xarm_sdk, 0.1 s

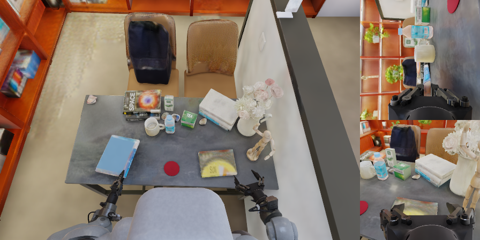R 302 -326 235, 80 23 -55, 28 -96 0, 89. L 336 265 104, 95 -22 -21, -21 3 -98, 15. Camera 45 -37 1296, 45 1 -89, 1 -100 0
right.set_servo_cartesian([301.9, -326.3, 235.1, 179.5, -56.3, 16.5])
right.set_gripper_position(850)
left.set_servo_cartesian([335.6, 264.7, 103.8, -102.0, -0.9, -102.9])
left.set_gripper_position(143)

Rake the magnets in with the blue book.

left.set_servo_cartesian([350.7, 296.4, 108.6, -102.6, -0.6, -99.4])
left.set_gripper_position(0)
